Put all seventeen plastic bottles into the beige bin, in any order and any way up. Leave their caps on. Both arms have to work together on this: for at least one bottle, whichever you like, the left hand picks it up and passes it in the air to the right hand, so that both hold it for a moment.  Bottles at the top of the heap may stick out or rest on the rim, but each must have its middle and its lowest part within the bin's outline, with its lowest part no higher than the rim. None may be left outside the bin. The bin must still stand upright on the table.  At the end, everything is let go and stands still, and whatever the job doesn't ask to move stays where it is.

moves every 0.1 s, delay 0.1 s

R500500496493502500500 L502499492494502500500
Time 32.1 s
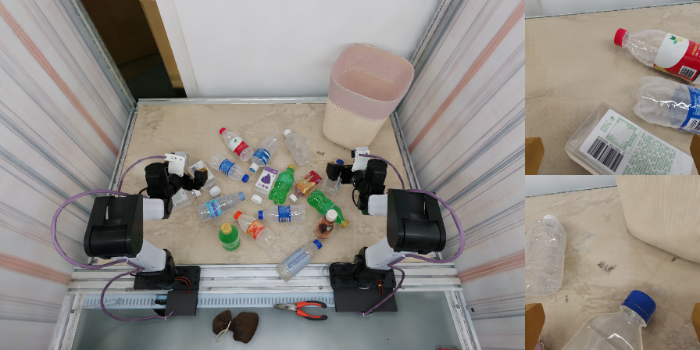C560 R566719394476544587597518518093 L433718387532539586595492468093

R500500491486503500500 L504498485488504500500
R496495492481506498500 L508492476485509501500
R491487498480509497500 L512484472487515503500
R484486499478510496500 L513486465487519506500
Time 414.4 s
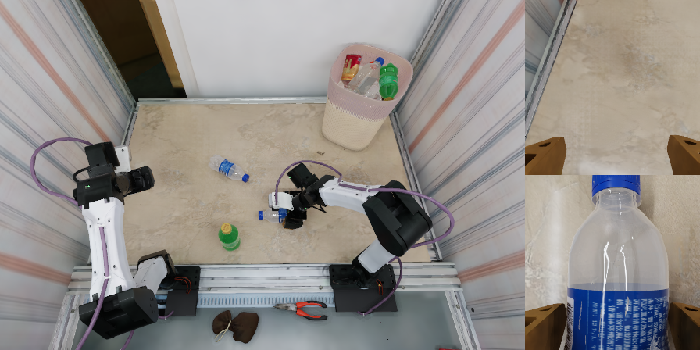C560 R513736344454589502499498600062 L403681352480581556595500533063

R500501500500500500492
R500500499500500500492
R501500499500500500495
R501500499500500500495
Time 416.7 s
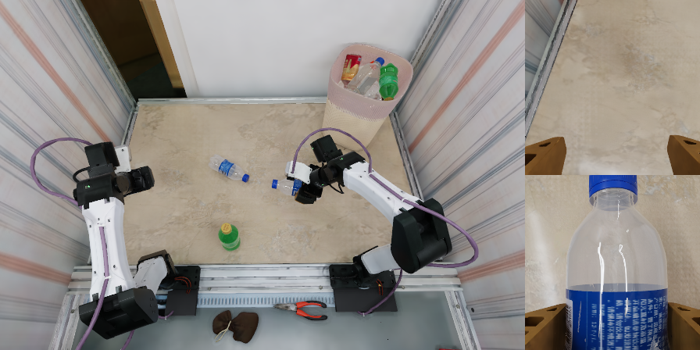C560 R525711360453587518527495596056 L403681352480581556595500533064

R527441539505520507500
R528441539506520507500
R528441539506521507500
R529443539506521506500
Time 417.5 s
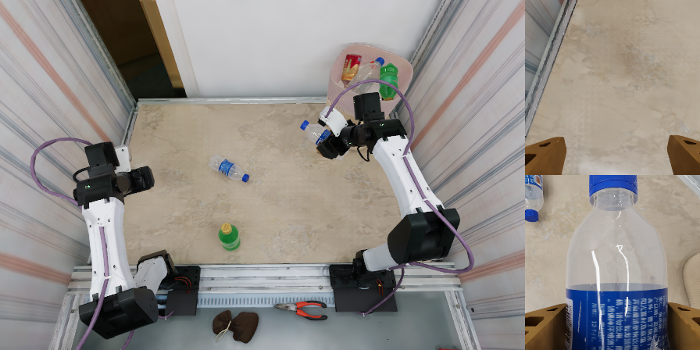C560 R544680388460577550567488573056 L403681352480581556595500533064

R536453541505523506500
R532452540506521507500
R529452540508519508500
R518466527506513506500
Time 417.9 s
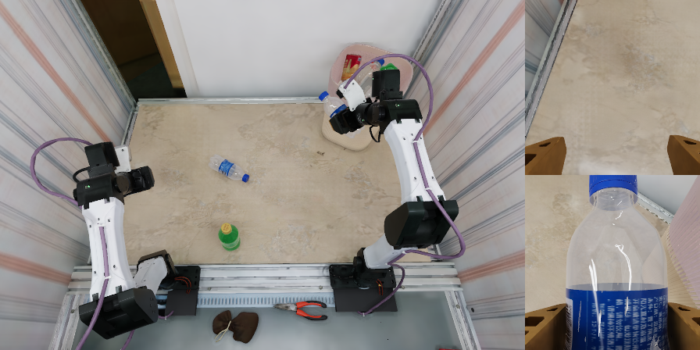C560 R554667402468571563582488556056 L403681352480581556595500533064

R511480515503508504500
R505488507502504502500
R504488506502502501500
R504488505503502501500
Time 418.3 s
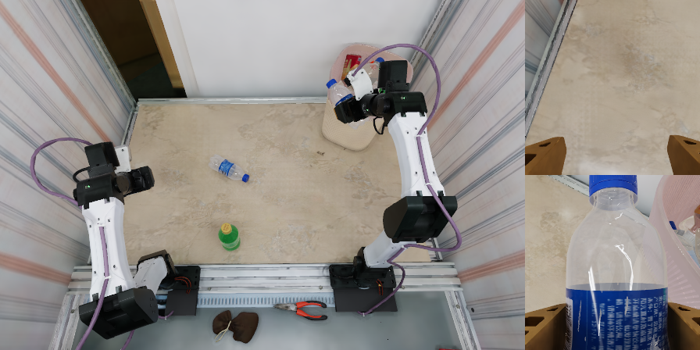C560 R557663406470569566587490549056 L403681352480581556595500533064

R504488505503501500500
R503490504
R502493503
R501498501
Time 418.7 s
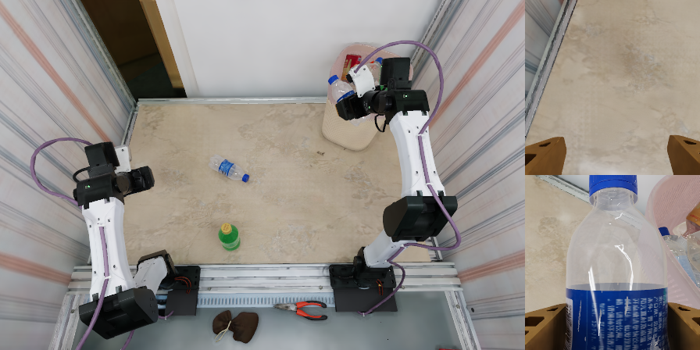C560 R558660408471567568587490548056 L403681352480581556595500533064

hold
hold
hold
hold
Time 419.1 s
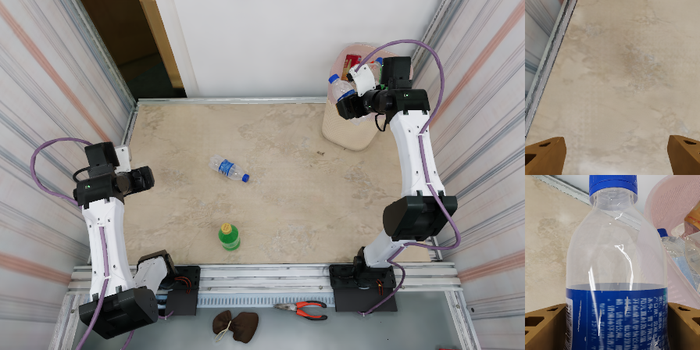C560 R558660408471567568587490548056 L403681352480581556595500533064

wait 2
R511494510501506500500
R521488519501511501500
R530482526502517502500
R532480527502519504500
R525485519501516504500
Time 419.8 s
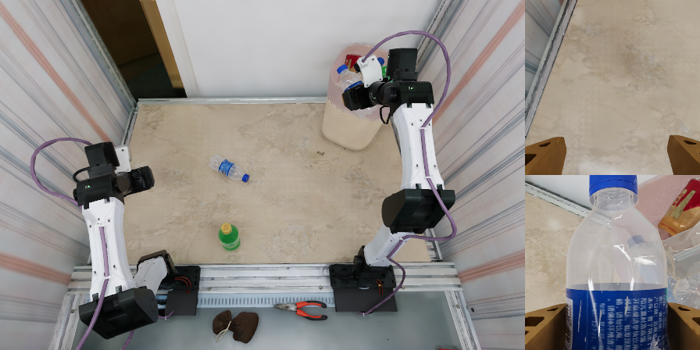C560 R564656415478565572592489538056 L403681352480581556595500533064

R527482522503518505500
R530479525504521506500
R534479530506524507500
R535483531506524507500
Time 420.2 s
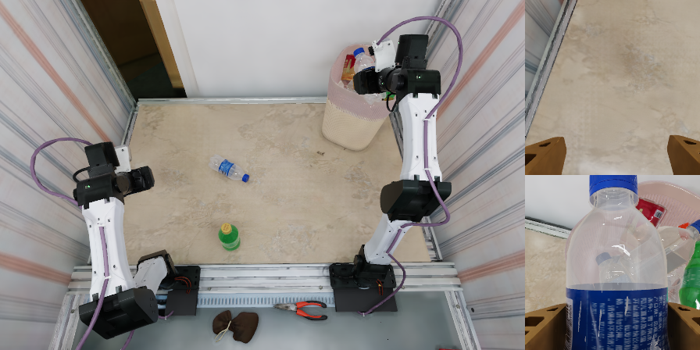C560 R573648424489561579597491521056 L403681352480581556595500533064

R527491523504520506500
R526495526505519506500
R527499529506519506500
R527498530507518505500
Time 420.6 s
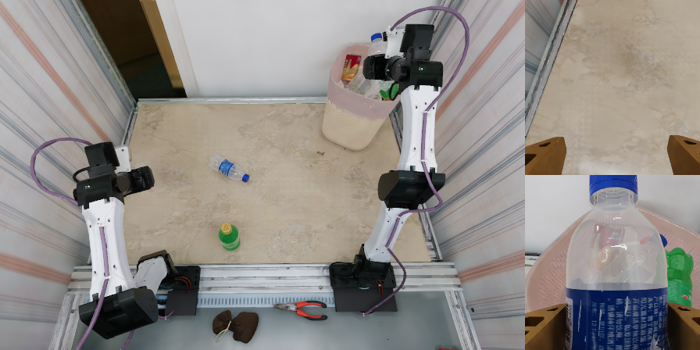C560 R582645433501557582600496501056 L403681352480581556595500533064

R529504532508519505500
R530507533509520506500
R522500526510516504500
R520507524508515504500
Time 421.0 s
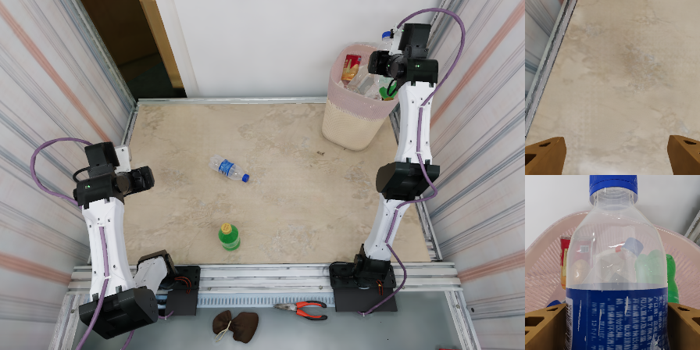C560 R590649440513556582599501484056 L403681352480581556595500533064

R518513522507515504500
R516522520505515505500
R514528518503514505500
R509530513501512505500
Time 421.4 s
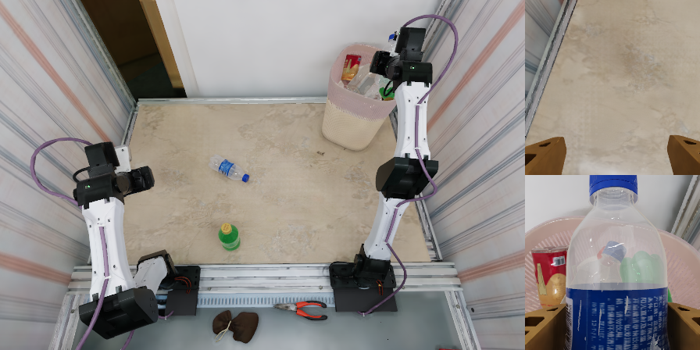C560 R595655444521556580596504471056 L403681352480581556595500533064

R504529509500509506500
R501519507501506504525
R501507506503504502525
R500496506505503501514
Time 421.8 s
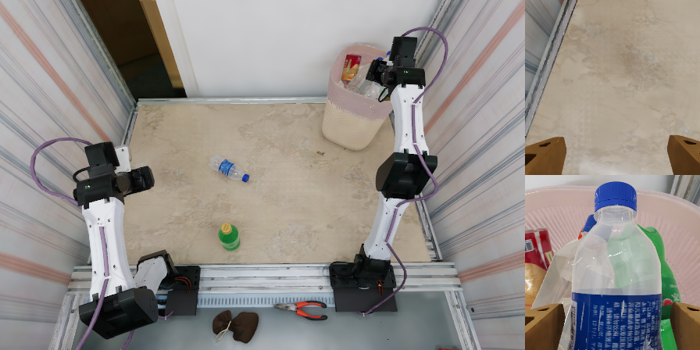C560 R597665445524561575593507464073 L403681352480581556595500533064

R500497504504503500500
R498493496500502500500
R497490489496501500500
R490478481496497499506
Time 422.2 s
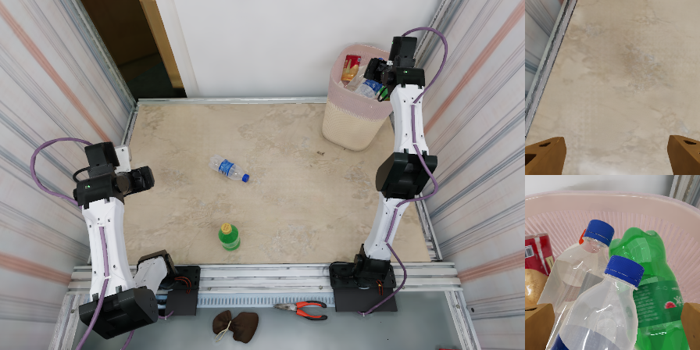C560 R597664445525561575593508463080 L403681352480581556595500533064

R482473476496494498506
R473475468495490496510
R464470462495486494507
R460462458497484493500
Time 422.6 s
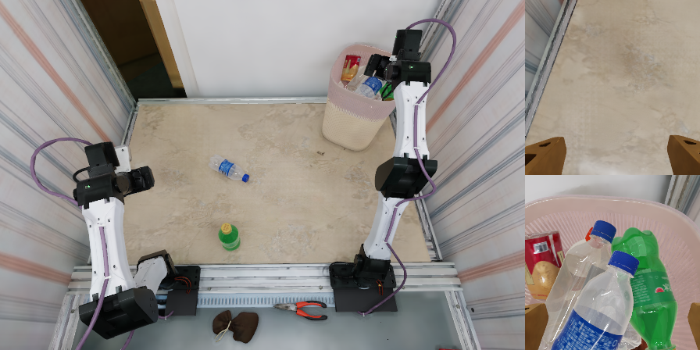C560 R594659440523564574594505466090 L403681352480581556595500533064

R463455457500484493500
R468456461502486494500
R477466470502489496500
R473464471503488495500
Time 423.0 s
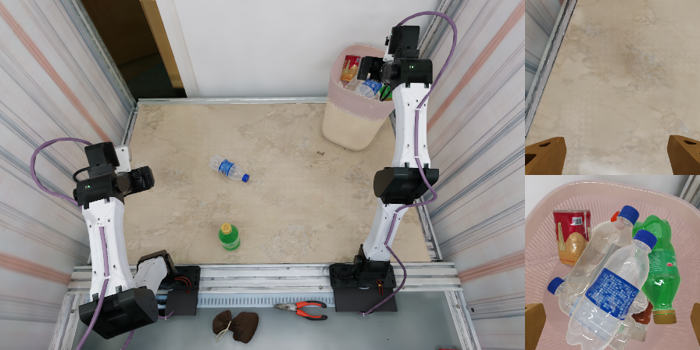C560 R585650430519565574597499477092 L403681352480581556595500533064

R468459469505486494500
R471463473505487495500
R479469478505490497500
R489476485505494498500
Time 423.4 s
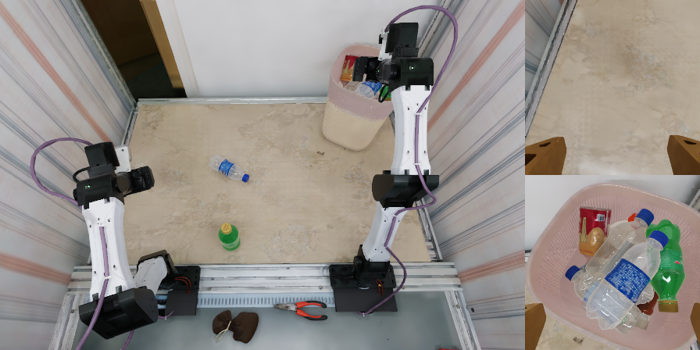C560 R578643424514563577599494486092 L403681352480581556595500533064

R493484489503496499500
R493487490503496500500
R493487491503496500500
R493487492503497500500
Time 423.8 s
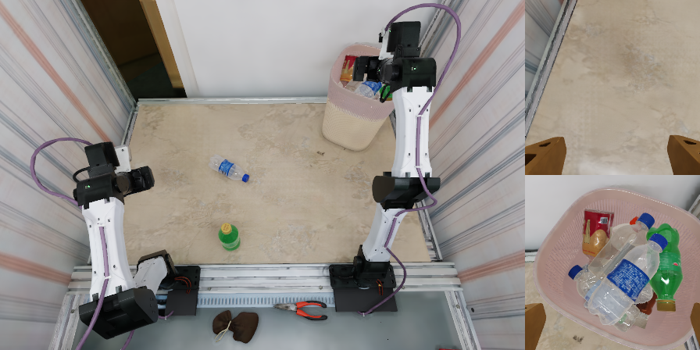C560 R578641423514562577599493488092 L403681352480581556595500533064

R494491495502498500500
R495498499
R498502501
R500502501
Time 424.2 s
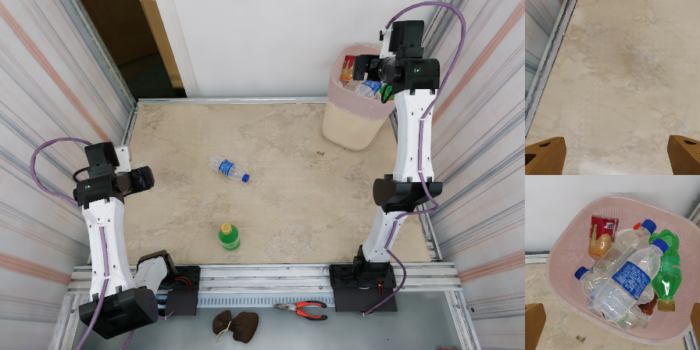C560 R576638421512560579599493490092 L403681352480581556595500533064

R500502501
R501502502
R501501502
R500501502
R500502502
R501506503
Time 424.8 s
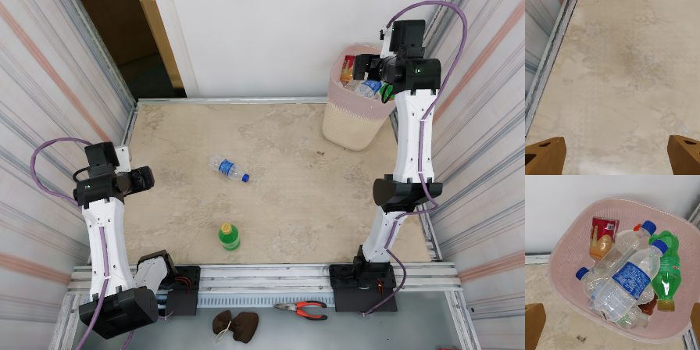C560 R576637420512559580599494490092 L403681352480581556595500533064

R501506503
R500506503
R496508503498498500500
R485513504496493498500
R467522503493485496500
R445533501490475493500
R426544496487466491500
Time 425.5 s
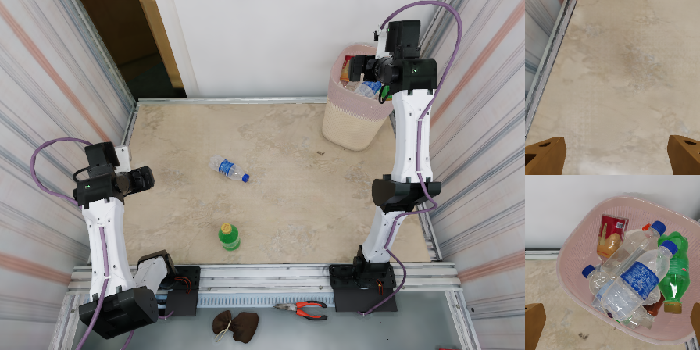C560 R570640421507561579600491498092 L403681352480581556595500533064

R412547488487458490500
R402545476488450489500
R396547463489444489500
R392550449489439490500
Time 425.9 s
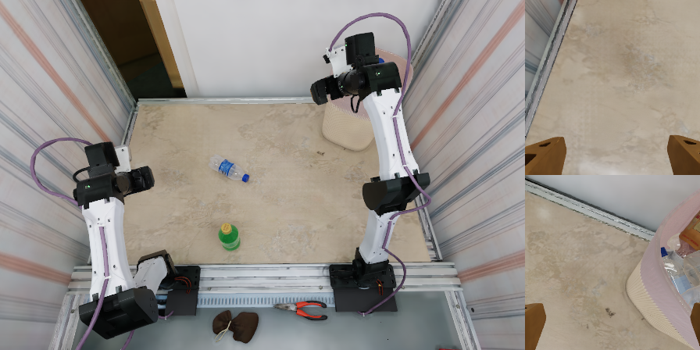C560 R537657413479574563586484548092 L403681352480581556595500533064

R393554433489436490500
R398552419490434493500
R407551407490433495500
R419546399491434498500
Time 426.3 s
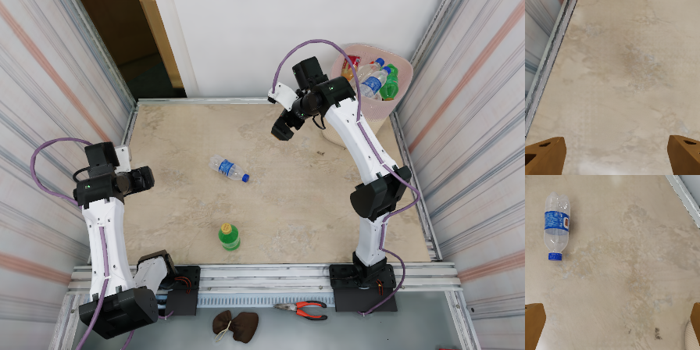C560 R506673393456583535543485589092 L403681352480581556595500533064

R433540394491436501500
R446536392491439503500
R460530394490444505500
R472525401489450507500
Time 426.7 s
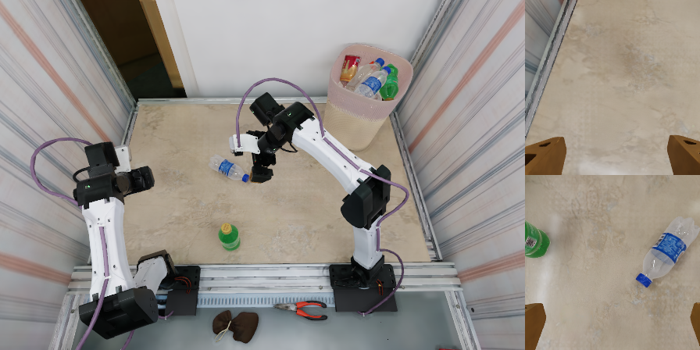C560 R484686359448585496480492598092 L403681352480581556595500533064

R482519411489456507500
R491514424490464507500
R497509439491472506500
R503506457491481503500
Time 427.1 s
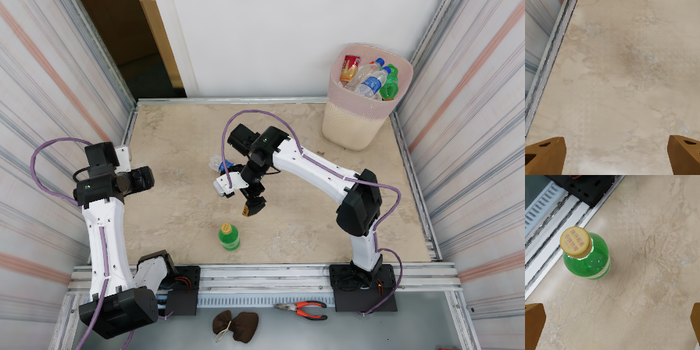C560 R476693334451581468440496580092 L403681352480581556595500533064

R505499474493489502500
R507498484494495501500
R508499487494497499500
R508499488493498498500
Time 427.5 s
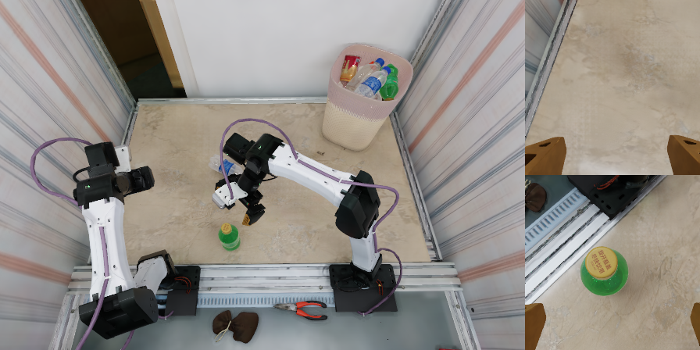C560 R475694328453579461431494572092 L403681352480581556595500533064

R508498488494498498500
R508498488494499498500
R507499490494499498500
R506499492496499498500
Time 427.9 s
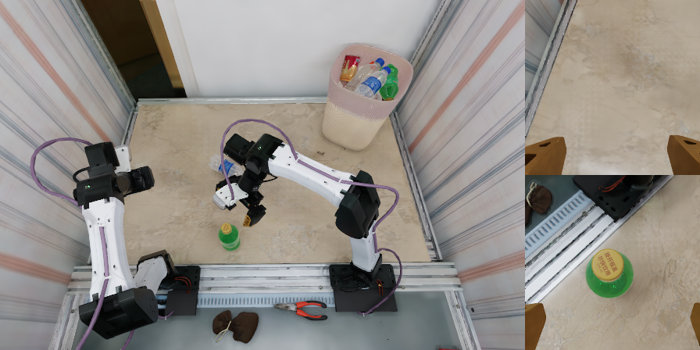C560 R476694326453578459430496572092 L403681352480581556595500533064

R504498495
R502499498
hold
hold
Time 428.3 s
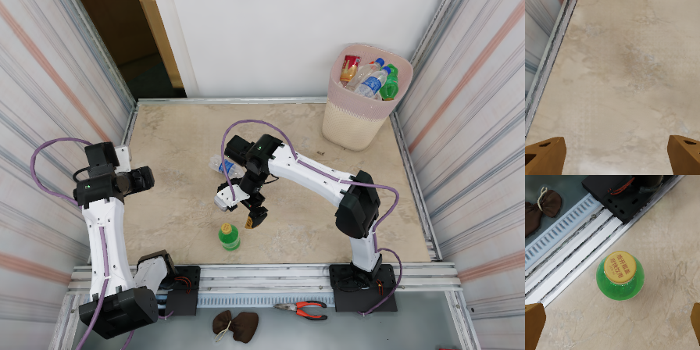C560 R478694325455578456430500571092 L403681352480581556595500533064

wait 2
R489507500503501504495
R478515499505501506495
R474520495504501506492
R473517496505502506492
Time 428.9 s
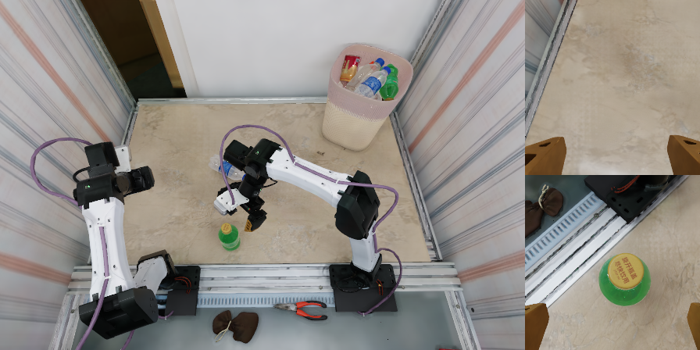C560 R477698322456578455429501570087 L403681352480581556595500533064

R476516499504503505492
R479516500503504504492
R484515500502504502492
R487516499502503501492
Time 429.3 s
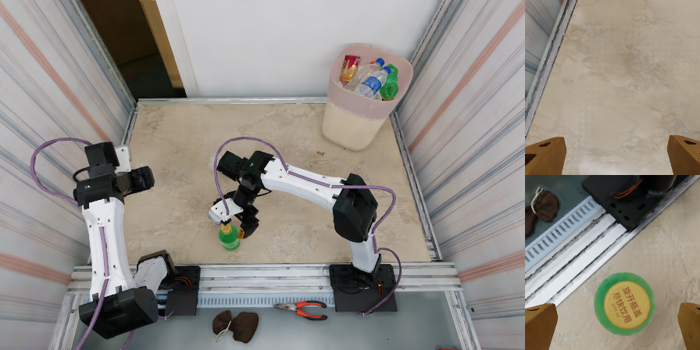C560 R473702318455577454428500570074 L403681352480581556595500533064

R489512502502503501492
R490509505502503501492
R491506508503503501492
R491506508503503501492
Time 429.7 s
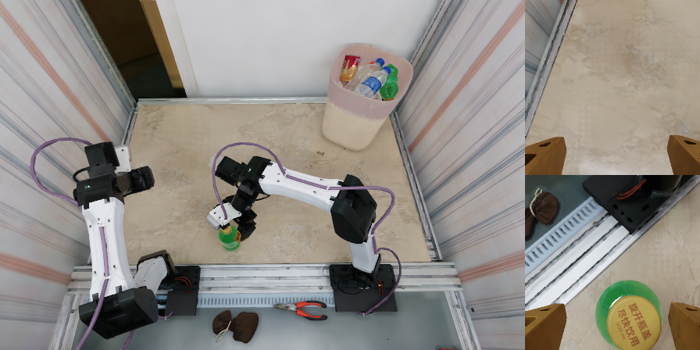C560 R472704316456577454428501570063 L403681352480581556595500533064

R492506508503503501492
R492506508503503501492
R493506507503503501492
R495506506502502500492
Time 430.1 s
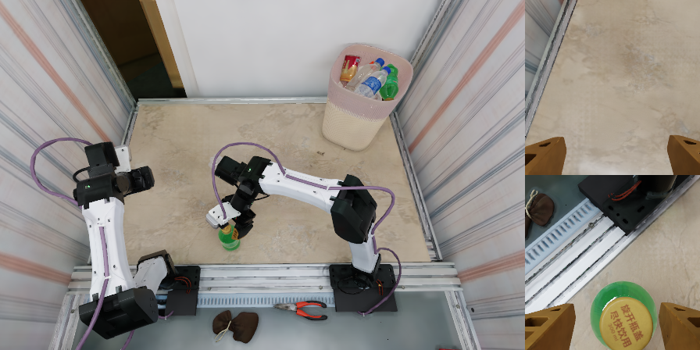C560 R470704317454577455429499571051 L403681352480581556595500533064

R498506504501501499492
R499505502501500499492
R500504501500500499492
R500501501500500500492
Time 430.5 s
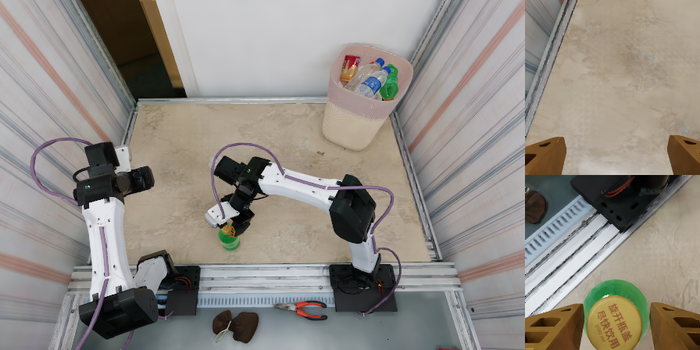C560 R470706318454577457430498572039 L403681352480581556595500533064

R500500500500500500492
R500500500500500500492
R500500499500500500492
R500500499500500500492
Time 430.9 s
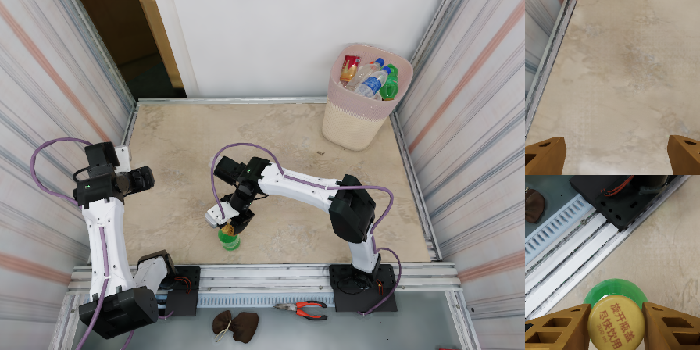C560 R470706318454577457430498572029 L403681352480581556595500533064

R500500500500500500495
R501500500500500500495
R500500500500500500506
hold
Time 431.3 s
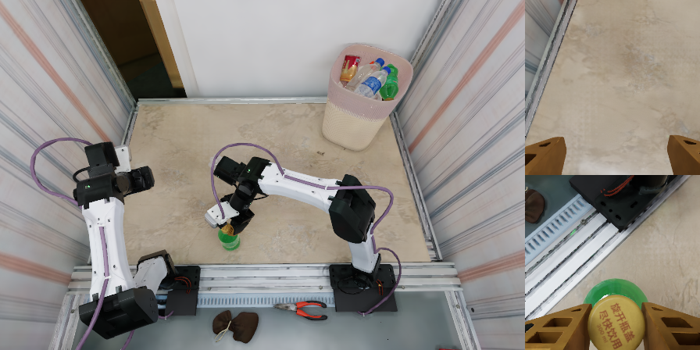C560 R469706318454577457430498572029 L403681352480581556595500533064

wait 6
R507489497498500497500
R514477494497500493500
R518463505502503495500
R521453517508506497500
R533449529513512500500
R544441537518516503500
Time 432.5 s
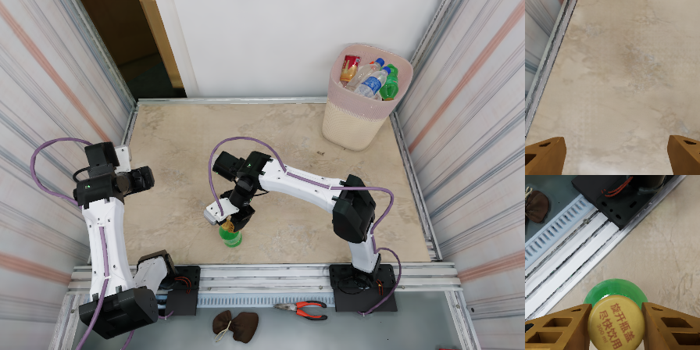C560 R471700320455580461432498573029 L403681352480581556595500533064

R538447529514513504500
R542452527515513503500
R545462528514515500500
R552462534516518500500
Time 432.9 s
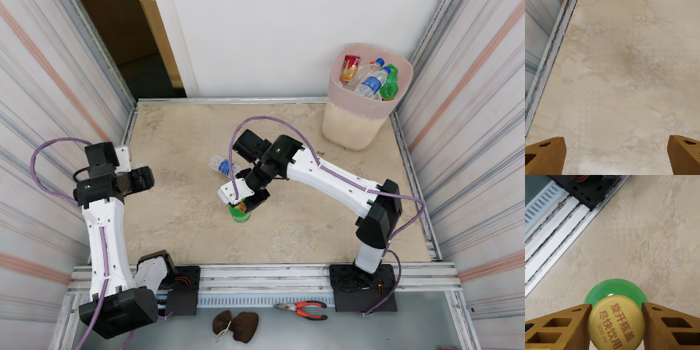C560 R480686332446582481443481580029 L403681352480581556595500533064

R558455539519520501500
R559452538520520502500
R558454536520519502500
R557457536520519502500
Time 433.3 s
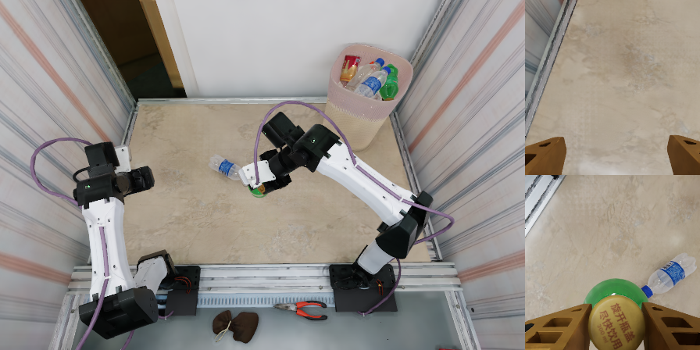C560 R494675345443582506460465585029 L403681352480581556595500533064

R556458537521519503500
R555456536523518503500
R554454537524518504500
R552451539526517504500
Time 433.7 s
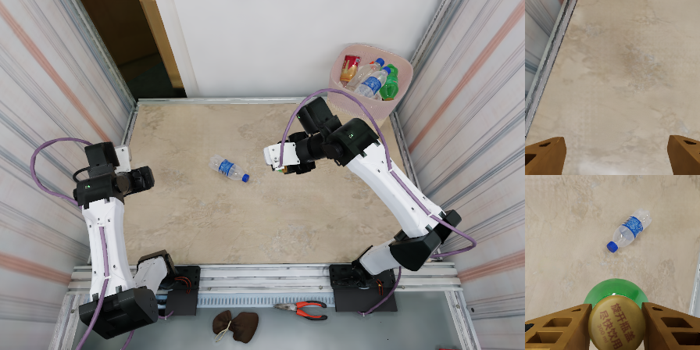C560 R510665357445577532479451584029 L403681352480581556595500533064

R551449541527517505500
R545451537526515504500
R540452532525514504500
R536454528524512503500
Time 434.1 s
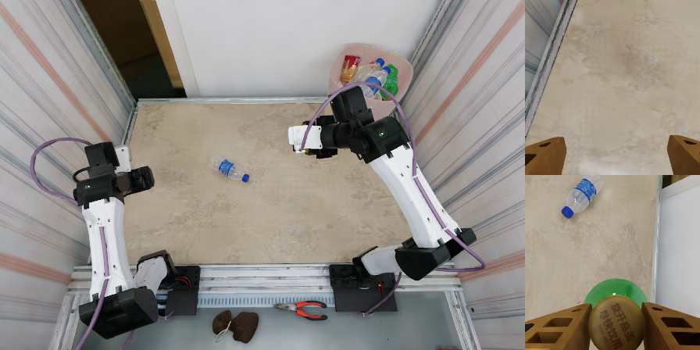C560 R524656370451569554495436577029 L403681352480581556595500533064

R536453527524512503500
R536454525523512503500
R532456522522511503500
R528459518521509503500
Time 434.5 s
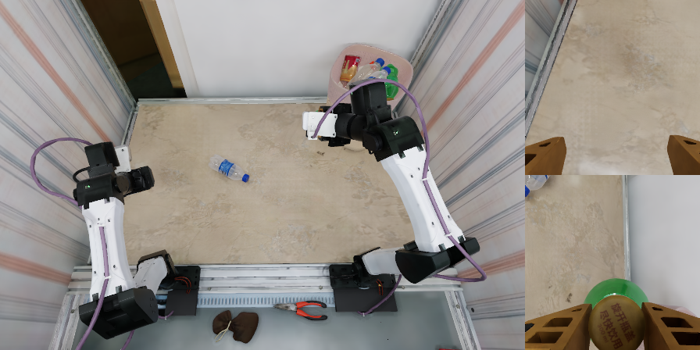C560 R535648380459559569507426567029 L403681352480581556595500533064

R525465514518507502500
R523469511516507501500
R520471508514506501500
R517472505513505500500
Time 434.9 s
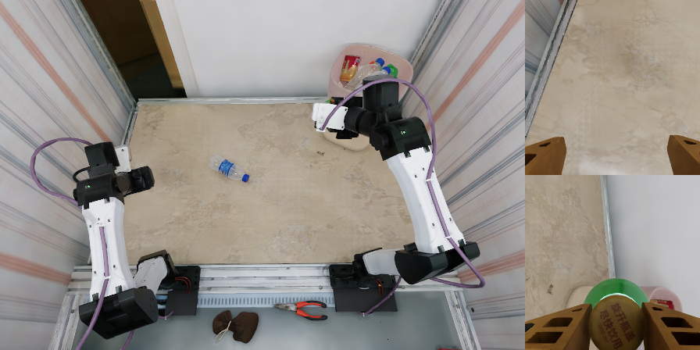C560 R541646385463554575511422562029 L403681352480581556595500533064

R516472504513505500500
R516473503513504500500
R516473503512504500500
R517473503512505500500
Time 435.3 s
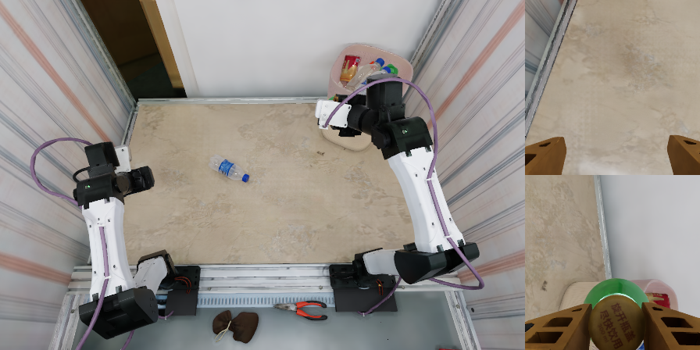C560 R543646387465553577513421560029 L403681352480581556595500533064

R513473502512504500500
R510473500512503500500
R509474500511502500500
R509475499511502500500
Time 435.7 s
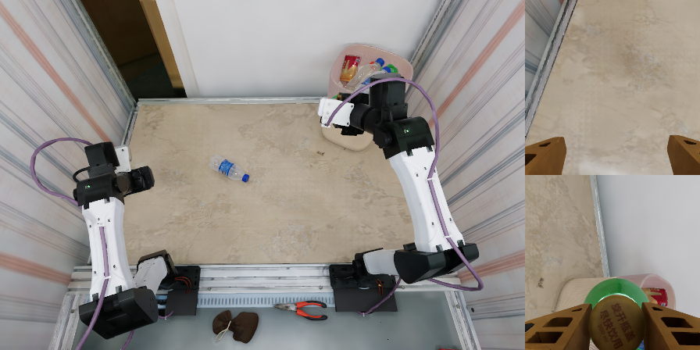C560 R545645388466552578514421559029 L403681352480581556595500533064

R509475499511502500500
R508475498511502500500
R506477498510502500500
R504484499507501500500
